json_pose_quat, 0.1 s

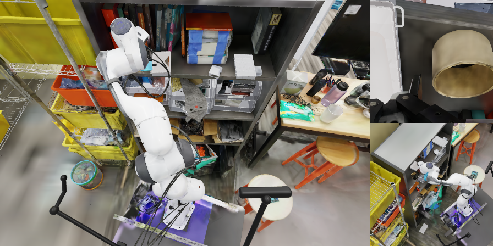R 447 364 561, 45 22 -87, -44 90 0, 89. Camera -240 -116 1232, 52 17 -84, 32 -95 0
{"arm": {"position": [0.447, 0.364, 0.561], "rotation": [0.250, -0.216, 0.942, 0.059], "gripper": 0.089}}

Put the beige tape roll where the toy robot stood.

{"arm": {"position": [0.451, 0.366, 0.551], "rotation": [0.251, -0.216, 0.942, 0.059]}}
